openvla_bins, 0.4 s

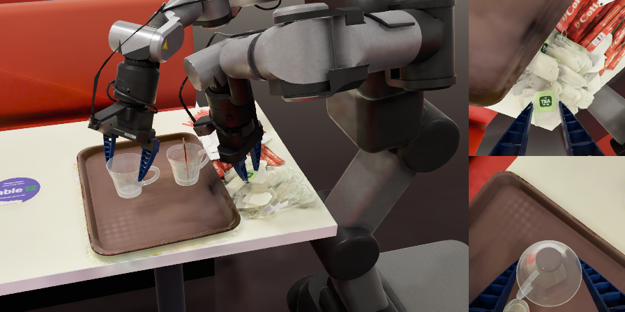R -237 29 1197, -18 95 25, -84 -28 46, 85. L 36 35 1176, 18 76 63, 52 -62 59, 37. Camera 739, 0 -85 -53

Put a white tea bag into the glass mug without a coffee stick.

127 130 128 128 127 129 254 129 128 128 128 128 128 72
